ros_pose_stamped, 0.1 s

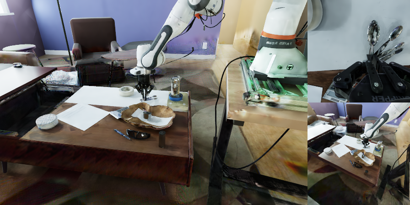R 636 -126 53, -3 8 -100, -99 -12 2, 13. Camera 198 890 621, 30 -82 -48, -94 -34 0
pose: {position: {x: 0.6362, y: -0.1262, z: 0.0526}, orientation: {x: -0.748, y: 0.663, z: 0.036, w: 0.020}}
gripper: {position: 0.0126}

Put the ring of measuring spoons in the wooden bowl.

pose: {position: {x: 0.5924, y: -0.0712, z: 0.0999}, orientation: {x: -0.745, y: 0.661, z: 0.072, w: 0.055}}
gripper: {position: 0.0003}
